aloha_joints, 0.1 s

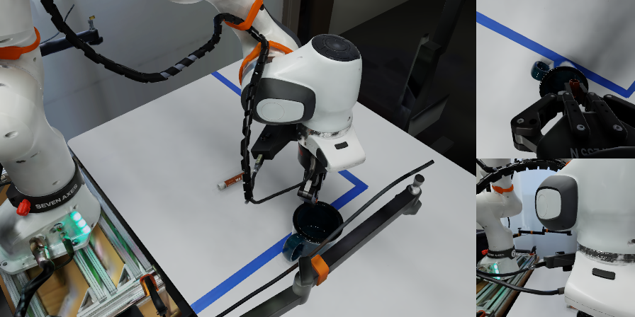R joints -23 12 -15 -136 5 150 22, 398 -325 142, 1 -3 -100, 90 44 0, 18. Camera -35 -633 804, 42 54 -73, 78 -62 0
[-0.407, 0.213, -0.263, -2.380, 0.084, 2.612, 0.379, 0.20]

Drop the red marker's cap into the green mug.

[-0.430, 0.264, -0.260, -2.311, 0.130, 2.564, 0.376, 0.00]
